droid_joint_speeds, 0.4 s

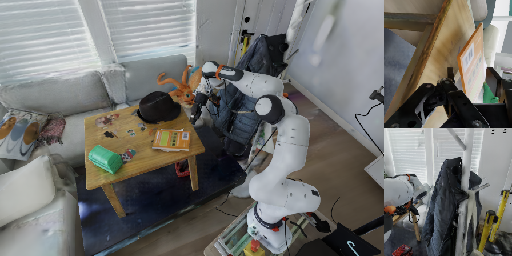R joints -51 46 47 -79 17 79 -31, 570 -2 599, -40 77 -50, -22 45 87, 46. Camera -38 477 1400, 53 -41 -74, -62 -79 0

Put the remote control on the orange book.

[-0.02, -0.05, 0.00, -0.05, 0.01, 0.03, 0.01, 0.48]
